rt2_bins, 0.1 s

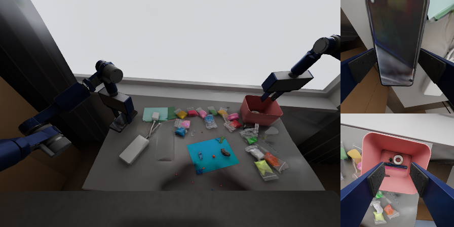R 651 -511 155, 23 -3 -97, 5 -100 4, 46. L 595 247 62, 1 0 -100, -46 -89 -1, 77. Base. Head 0 49. Camera 117 -2 646, 66 0 -75, 0 -100 0

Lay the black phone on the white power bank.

0 128 128 128 128 128 128 119 114 119 127 129 127 125 64 128 128 128 128 128
